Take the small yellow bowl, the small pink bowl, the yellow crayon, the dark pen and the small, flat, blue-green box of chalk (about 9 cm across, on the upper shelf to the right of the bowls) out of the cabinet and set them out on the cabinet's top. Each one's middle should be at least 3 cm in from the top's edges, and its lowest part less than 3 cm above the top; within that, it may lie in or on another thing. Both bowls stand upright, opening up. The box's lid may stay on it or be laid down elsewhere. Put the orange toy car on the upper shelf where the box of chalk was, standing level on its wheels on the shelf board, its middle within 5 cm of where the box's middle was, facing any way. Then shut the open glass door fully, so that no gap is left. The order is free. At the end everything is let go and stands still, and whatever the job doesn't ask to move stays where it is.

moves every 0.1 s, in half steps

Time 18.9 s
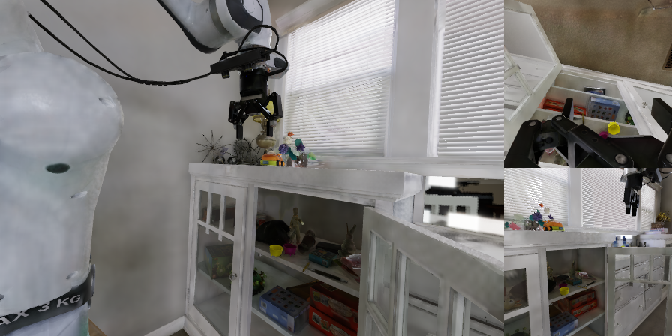C500 R502484384505600503416503554089e424414288

R507520517500500500488
R514540537500500500488
R524572565502500500490
R530598588504500499500
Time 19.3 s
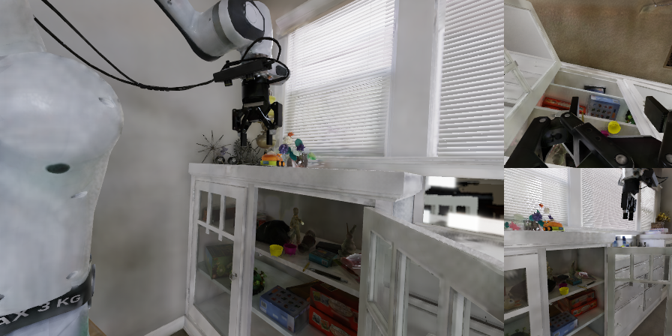C500 R505489388506600504416503554076e426413292

R535618607506500499500
R537630618506500499500
R538634624509500497500
R538634626511502498500
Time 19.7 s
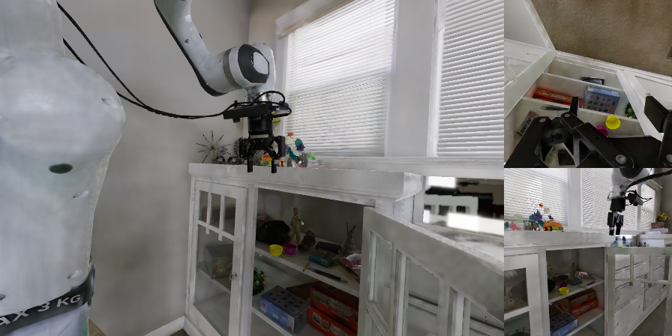C500 R510508404508599508415503552076e436410306

R536634624512502498500
R536634624512502498500
R538632626513502496500
R541632629515502494500
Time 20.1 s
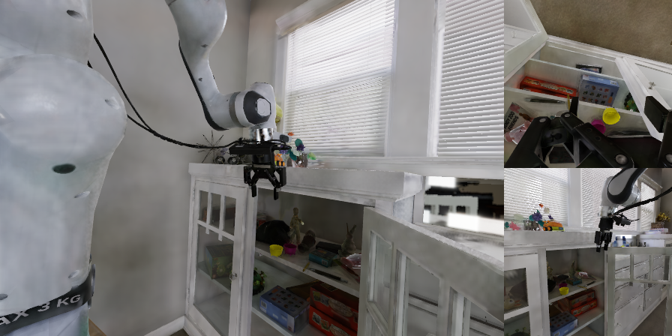C500 R515528419510598514415502552076e448411323

R541634633517500493500
R541636633520500491500
R539638630524500488500
R539640630527502486500
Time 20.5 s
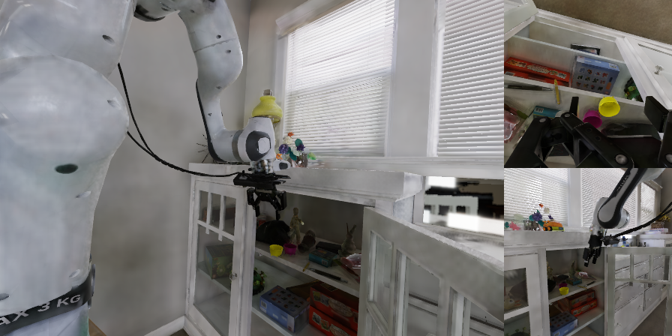C500 R519548436516596525414501551076e459419343

R539642630529502487500
R541642633529502487500
R545634631529502487500
R547626632529502487500
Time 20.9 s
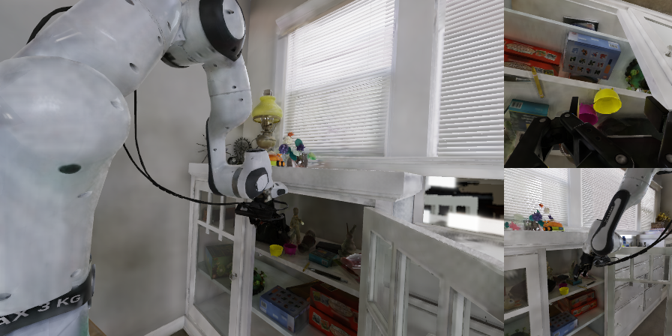C500 R524568451522590537414501550076e469434360

R547604619522502490500
R546582609518502491500
R537546581513502494500
R529518558509502495500
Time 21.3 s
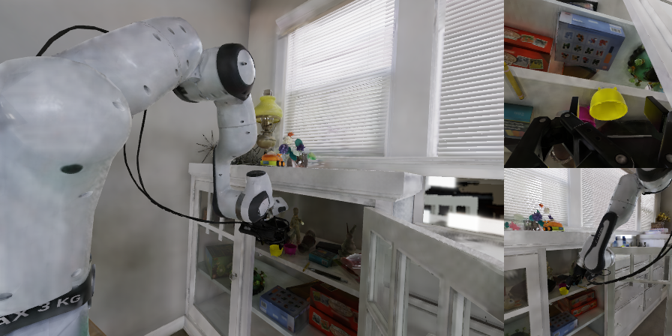C500 R528581463525586544413500550076e475448371

R518502536507502497500
R512492524
R507492517
R506494515
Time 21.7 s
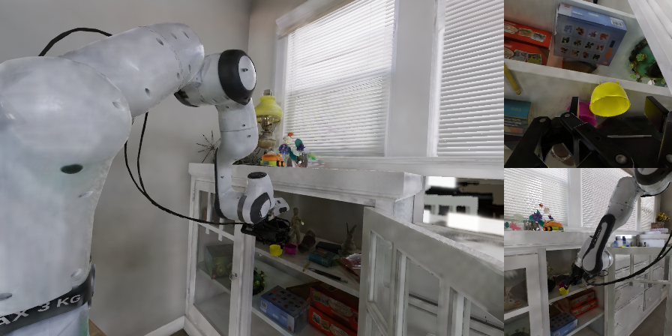C500 R530581466526586545413500550076e475451372

R504496511
R503500507
R501502504
hold
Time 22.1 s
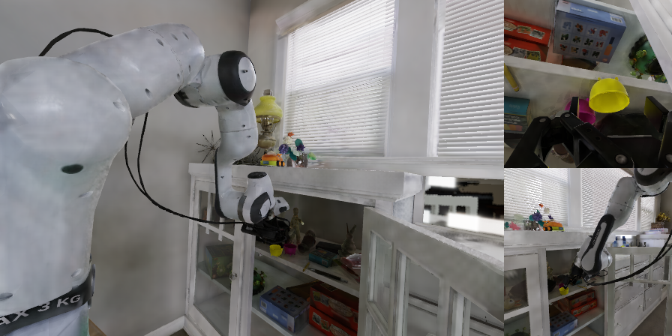C500 R530581467526585546414500550076e475451373

hold
hold
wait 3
R506512513
R509524528
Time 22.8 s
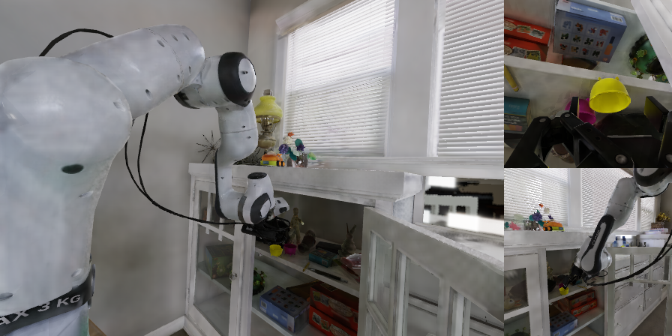C500 R530581468527585546414500551076e475452373

R510530534
R512534535
R515534531
R516530527
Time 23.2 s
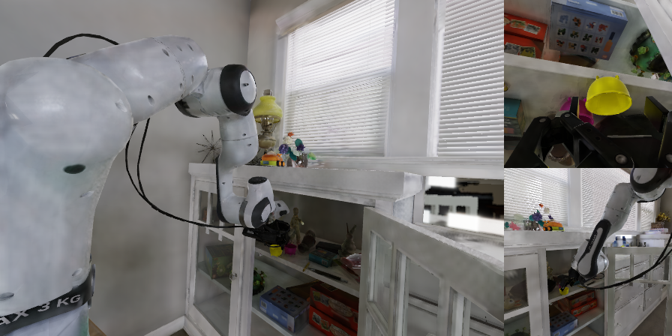C500 R532585472527584547414500550076e476457376

R516526523
R513522518
R511520516
R510518514
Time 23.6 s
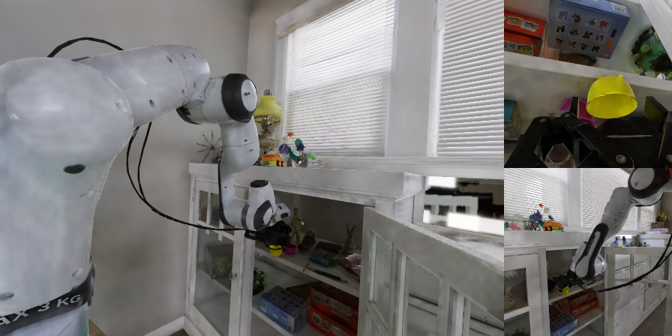C500 R533587475527584547414500550076e477461377

R510518514
R508516512
R507512507
R504508503
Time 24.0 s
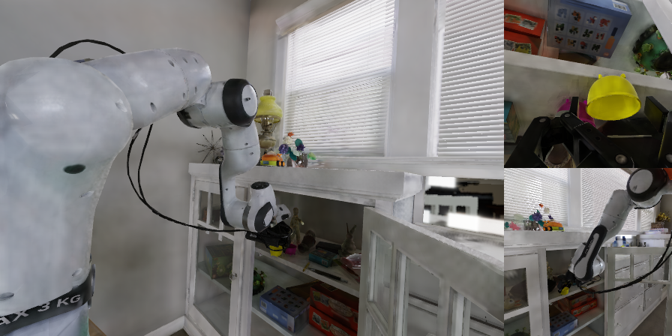C500 R534589477527584547414500550076e477463378

R502506500
R500506498
R500504498
R500504498
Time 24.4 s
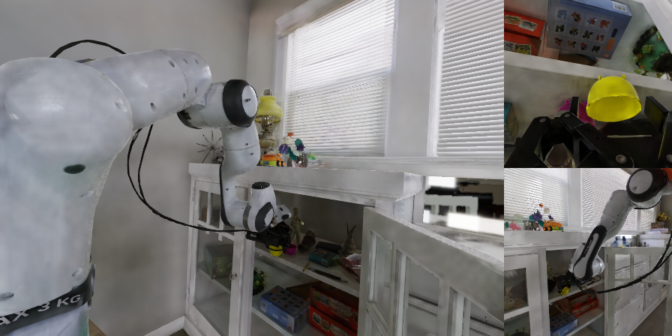C500 R535589477527585546414500550076e477464378

hold
hold
hold
hold
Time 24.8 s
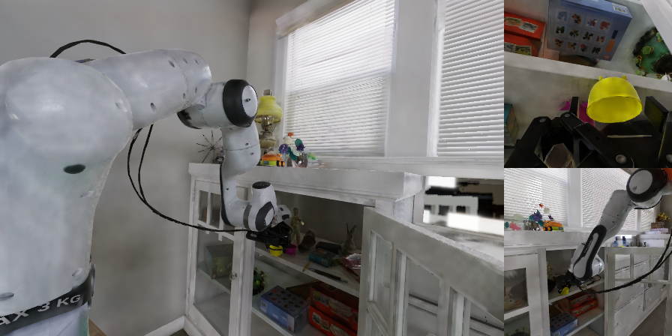C500 R535590477527585545414500551076e477464378

hold
R500500500500500500460
R500500500500500500460
R500500500500500500460
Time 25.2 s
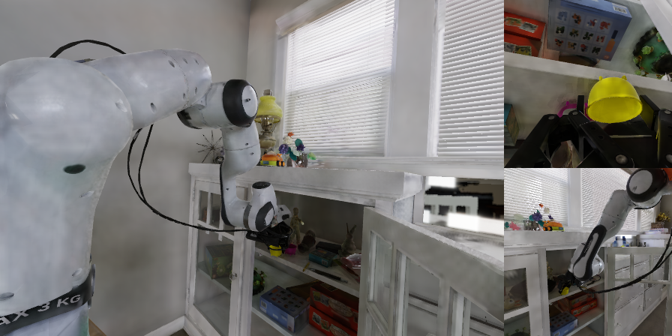C500 R535590477527585545414500551062e477464378

R500500500500500500460
R500500500500500500460
R500500500500500500460
R500500500500500500460
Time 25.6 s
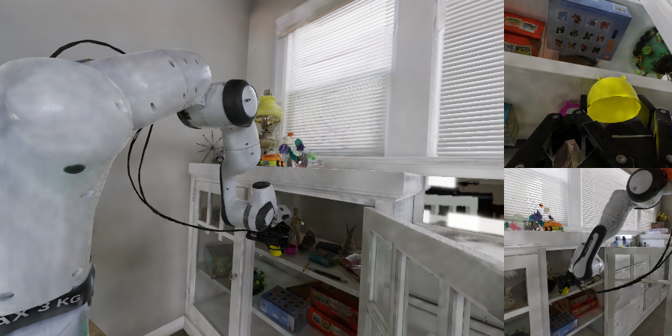C500 R535590477527585545414500551059e477463378

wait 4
R495480493
R492462487
R476442461
R462424437502500500490
R446394410502502500490
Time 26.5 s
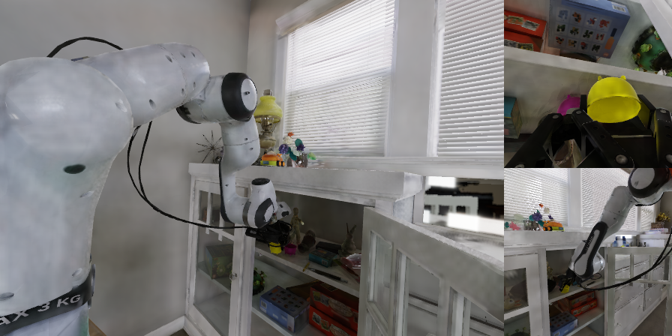C500 R534585475527585546414500551059e476458376

R435372392504504501490
R435344392
R441326395
R450314400498500502490
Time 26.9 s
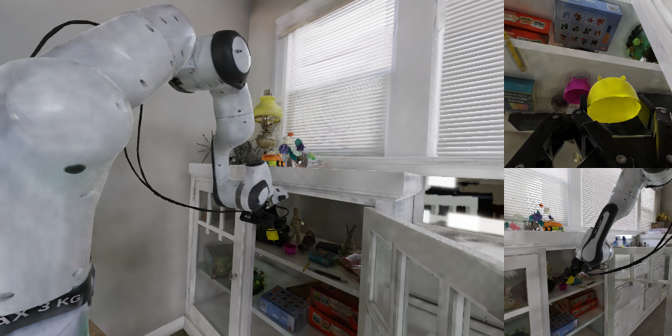C500 R528566466528583548415499552059e471441367

R455314403495500503490
R461316406493500505490
R464318411493500505490
R470322414493500503490
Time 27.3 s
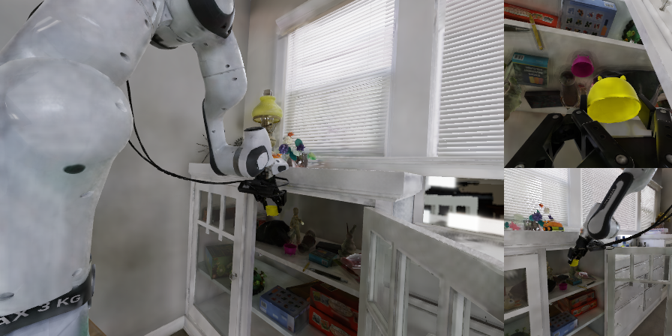C500 R526539458527584546415498553059e462423350

R474326416493500503490
R477330419
R483332422
R494334426498500498490
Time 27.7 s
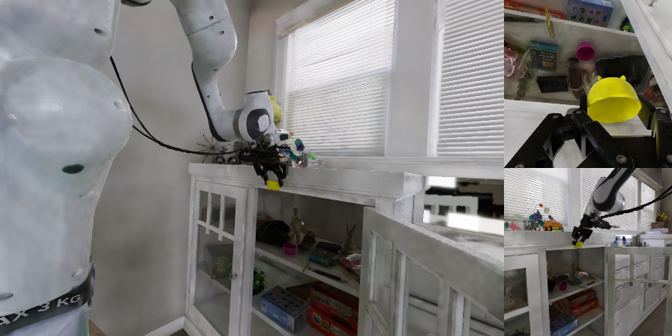C500 R525513451526586545416498554059e453414333

R505336432499502496490
R536350455499504496490
R567360477499506494490
R603396513497508493490
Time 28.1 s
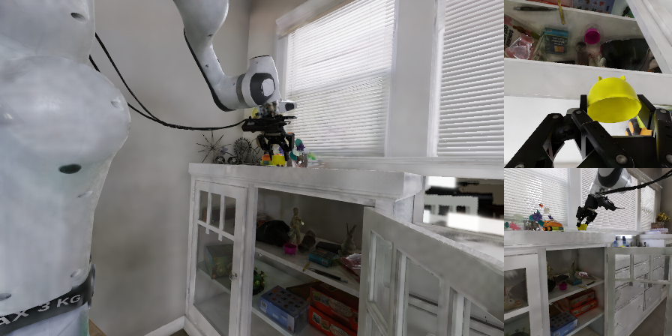C500 R530489446528585545418497558059e448411323

R631430540497508493490
R636476561495508495490
R634512573495506495490
R608544569494502497490
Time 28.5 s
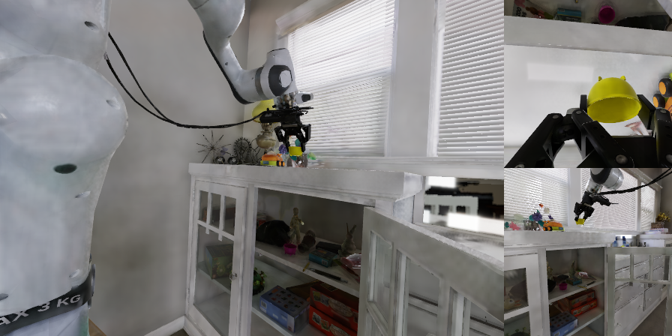C500 R546483452532584544422497562059e454413331

R583558559494500497490
R554556542
R536546528
R524522516501496496490
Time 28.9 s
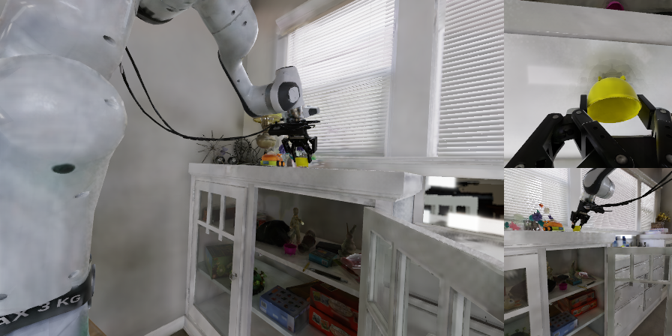C500 R553492458532586541423498563059e460418340

R517506509501496494490
R514498502501496494490
R512498500501496494490
R512498500501496494490
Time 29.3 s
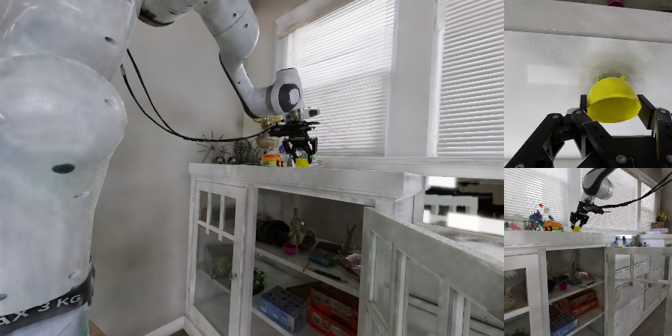C500 R554492458532586541423498563059e461418341

R512498500501496494490
R510500500
R506502501
hold
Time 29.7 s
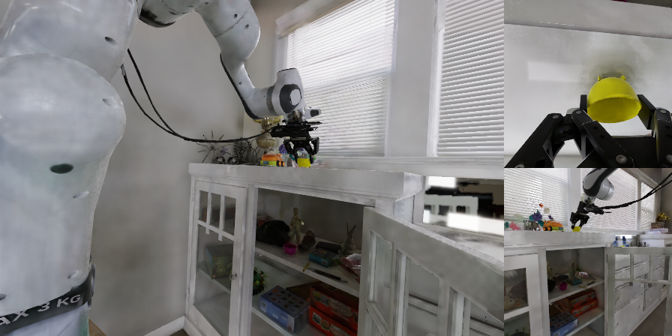C500 R555492458533585542422499562059e462418341

hold
hold
hold
hold
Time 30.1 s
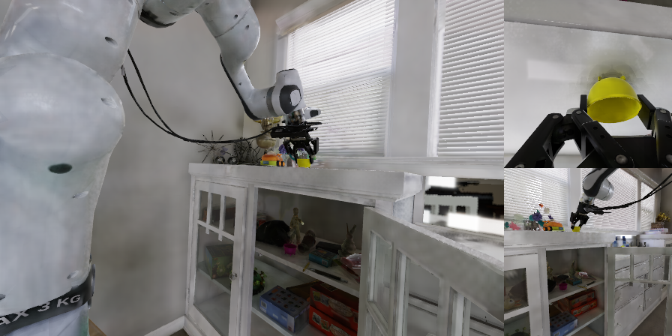C500 R555492459533585542421500562059e462419341

hold
hold
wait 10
R498498498500500502518
R498498498500500502518
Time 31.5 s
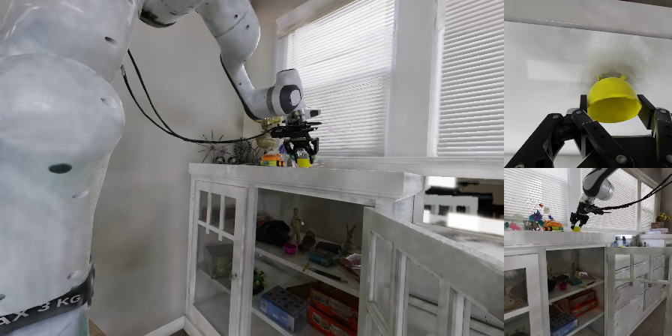C500 R555492459533585542421500562062e462418341

R488478486500500502518
R478456476500500502512
R442460450502502502500
R407470424
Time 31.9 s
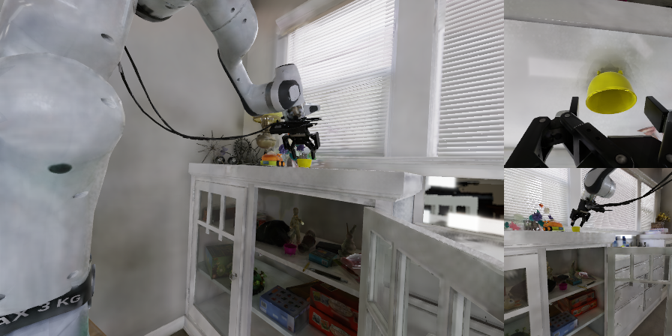C500 R553488456534584543421500562076e459417337

R380514409501502508500
R364552404503502509500
R378600427503502507500
R399634449503502507500
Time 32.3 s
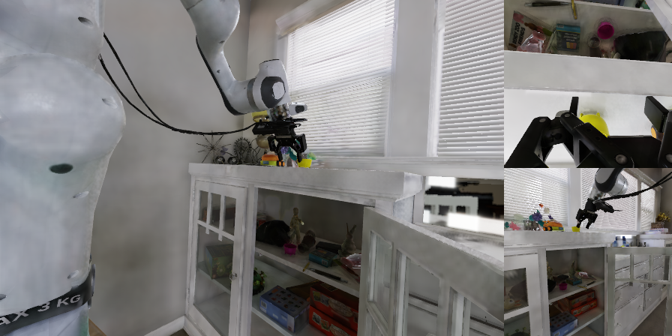C500 R537496445531585543421498561076e451412327

R434658481503502505500
R463668506503504505500
R489670531506504503500
R506670550506504501500
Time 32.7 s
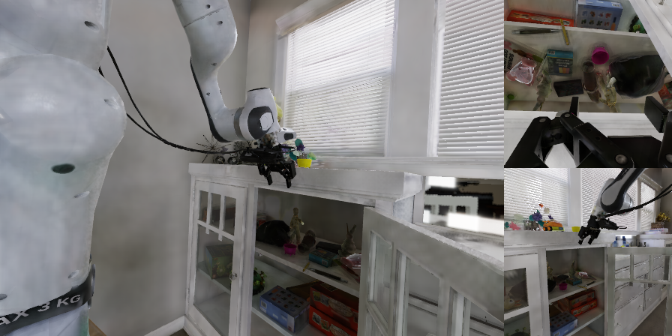C500 R529520443530585544421496561076e454414332

R518672564508504499500
R526672571508504499500
R535670581511504498500
R544668589513504496500
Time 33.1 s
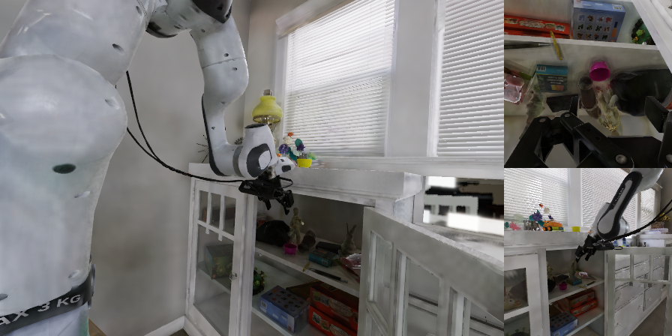C500 R530544448531583546421495561076e464424349

R552666598513504496500
R558666603513504494500
R567654609513504494500
R570642613513502494500
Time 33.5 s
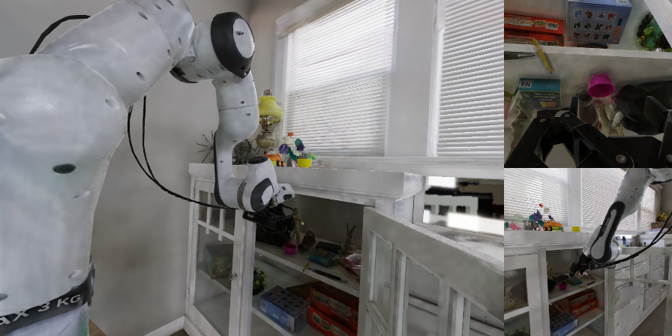C500 R536567459532580550421494561076e475441364

R570614611511502496500
R567588607511502496500
R555552580509502497500
R539528555507502497500
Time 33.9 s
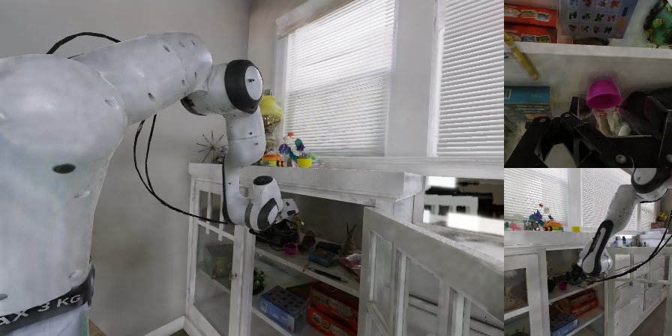C500 R542579470534578553421493561076e480456373

R527514535
R518508523
R513506518
R512508514
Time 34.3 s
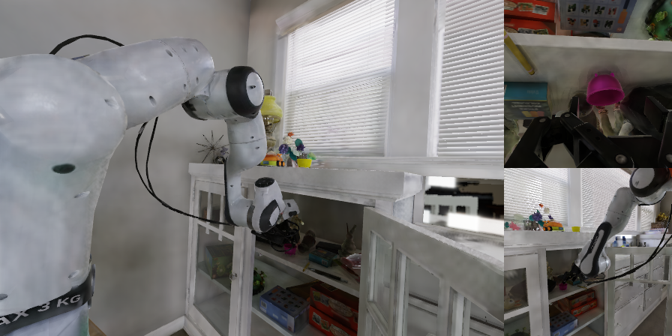C500 R544579472534577554421493561076e481459374

R510510512
R507512507
R504508503
R502504500
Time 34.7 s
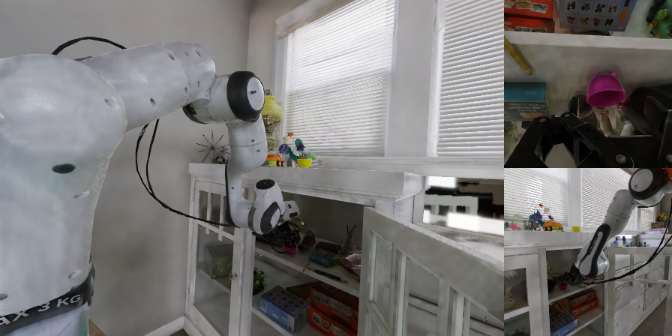C500 R545581474535577554421493561076e481461374

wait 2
R500498498
R499498496
R499498496
R499498496
R499498496
R499498496
R499498496
R498498498
R498498498
R496498497
R496498497
R496498497
R496498497
R508512513
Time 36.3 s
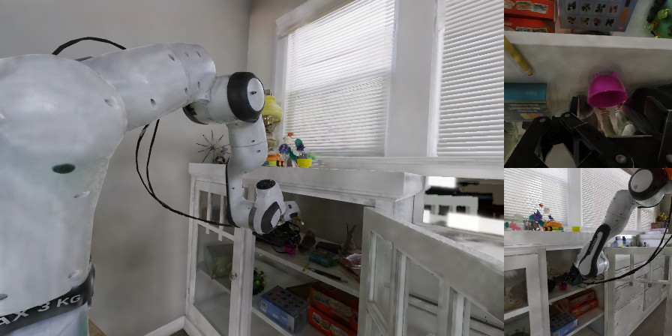C500 R545581474534577554421493561076e481461374

R516522527
R521526534
R525532543
R527536543
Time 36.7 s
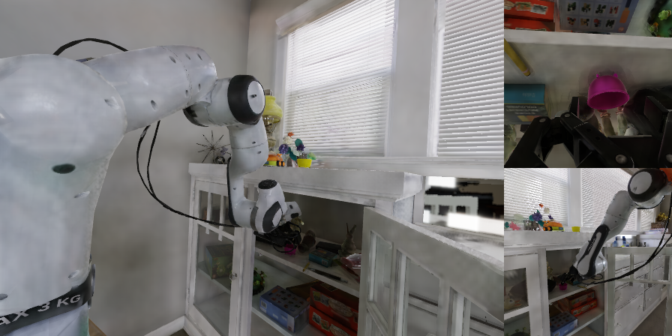C500 R546582475534578553421493561076e482463375

R527538543
R526536541
R524532539
R522528536
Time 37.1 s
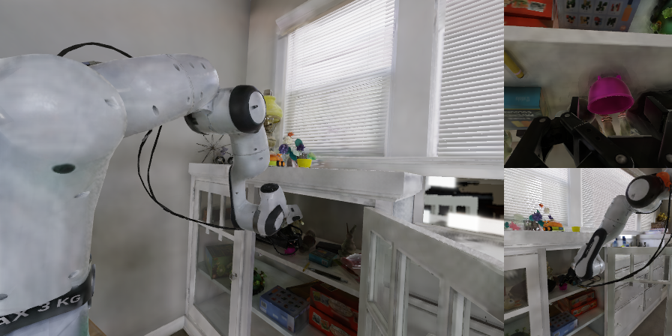C500 R548586478534578552421493561076e483468376

R521526534
R521524534
R519524530
R516520525
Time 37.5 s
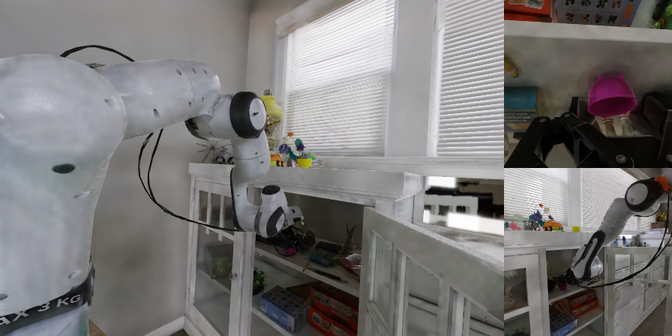C500 R550587481534578553421493561076e483471377

R512518522
R511514518
R509514518
R508512515
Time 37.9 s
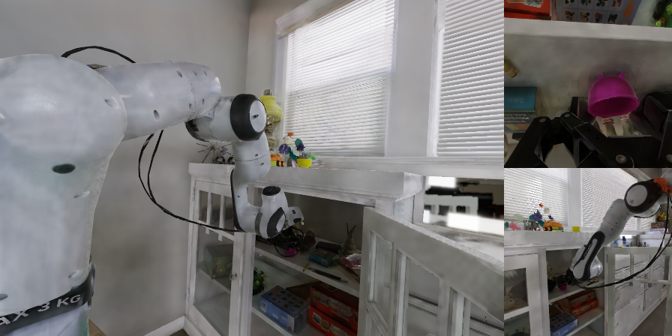C500 R550588481534578553421493561076e483472377

R508512515
R506512513
R504510511
R503504507
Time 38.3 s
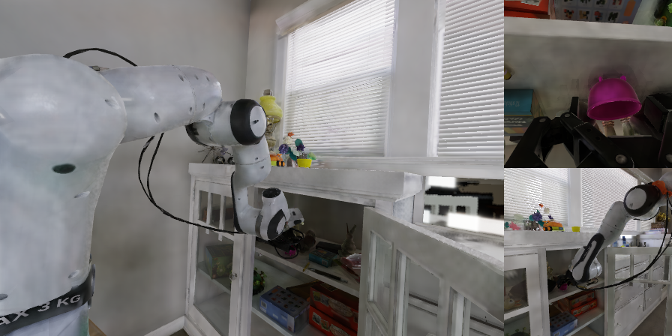C500 R551589483534577553421493561076e483475378

R503500505
R502496500
R502496498
R501496496
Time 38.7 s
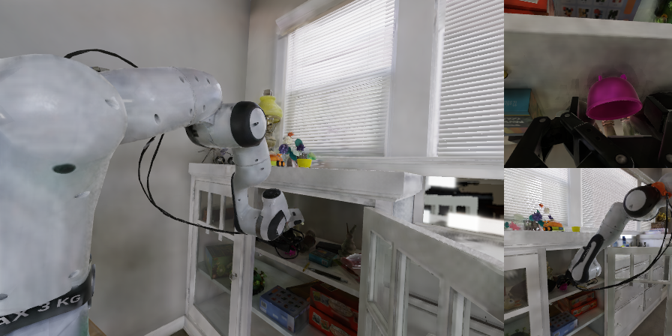C500 R551590484534577554421493561076e483476378

R499498496
R498498498
R498498498
R498498498
R498498498
R498498498
R498498498
R498498498
R498498498
R498498498
R498498498
R498498498
R499498496500502500460
R499498496500502500460
R498498498500500500460
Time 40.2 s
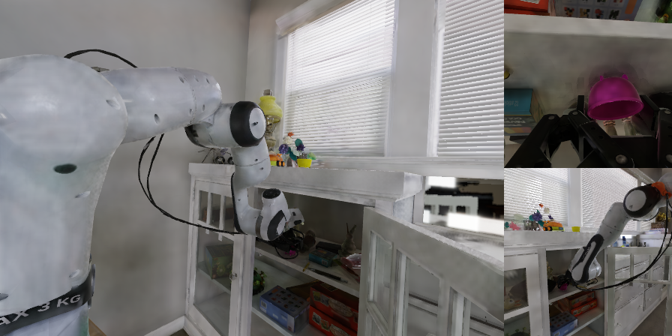C500 R552590483535577553422493562062e483476378

R496498497500500500460
R498498498500500500460
R498498498500500500460
R500498500500500500460
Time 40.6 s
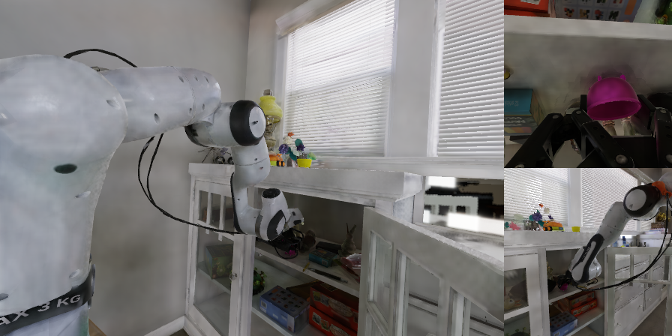C500 R551589483535577553422493562059e483475378

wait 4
R495482493
R490464484
R471456455502502500490
R452454425504502501490
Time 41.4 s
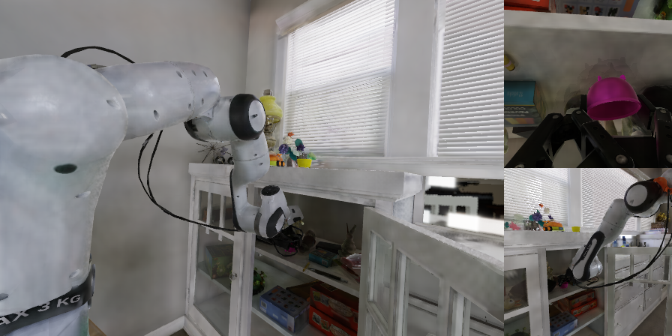C500 R550585481536576554421493561059e482470377

R431446393504504503490
R414434370503506507490
R411406367501504508490
R410378371496504510490
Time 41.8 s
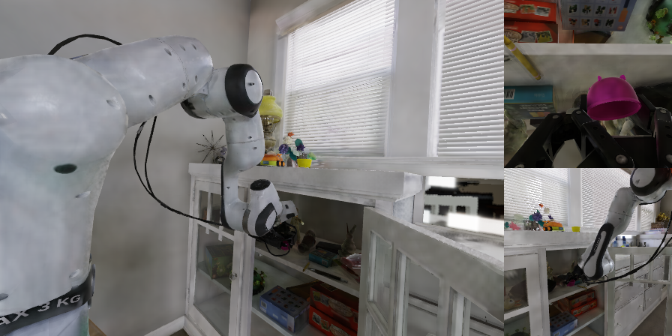C500 R541577466537574556423491563059e479455372

R414354382494502509490
R417338389494500509490
R420332395492500509490
R424336398490500509490
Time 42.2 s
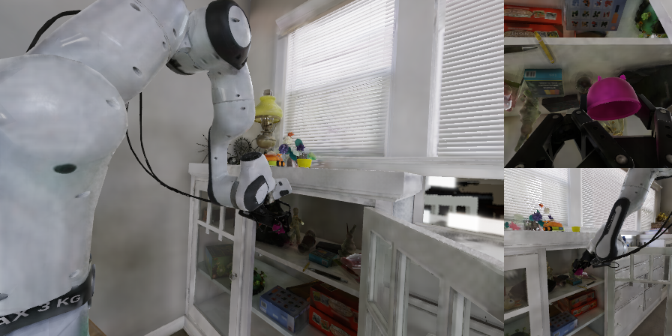C500 R532554452536576555423491564059e470433358

R435334406490500509490
R444330413491498507490
R458326424491500505490
R473322433491500505490
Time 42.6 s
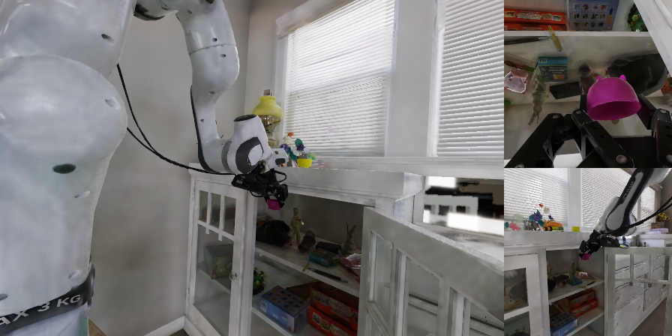C500 R525530442534578552424491564059e457416337

R497320447493502503490
R519318461494502499490
R546324479496504497490
R569330499497504495490
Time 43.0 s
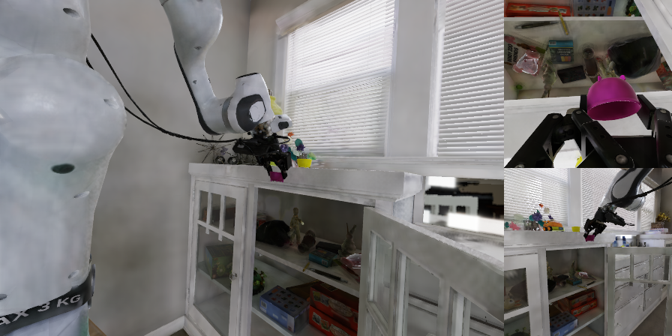C500 R527504435535578551426490566059e445410319

R596342522497504493490
R613354541497504491490
R632370561497504491490
R643384577497504491490
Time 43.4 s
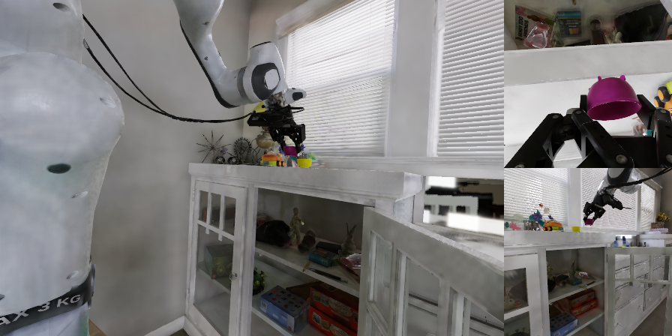C500 R540481438539576552429489569059e445410317

R656412599495502491490
R665436617495502493490
R661488637493502495490
R657530650492500497490
